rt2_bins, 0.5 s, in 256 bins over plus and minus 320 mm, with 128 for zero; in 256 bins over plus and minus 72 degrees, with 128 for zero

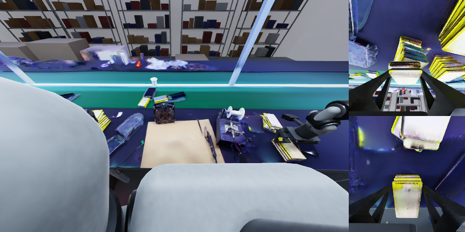R 313 -508 43, 11 -1 -99, -8 -100 0, 80. L 414 515 92, 42 2 -91, -8 100 -2, 62. Base. Camera 65 61 494, 70 -1 -72, -1 -100 0

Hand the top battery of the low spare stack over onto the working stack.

0 128 128 128 128 128 128 198 127 128 128 128 128 128 23 128 128 128
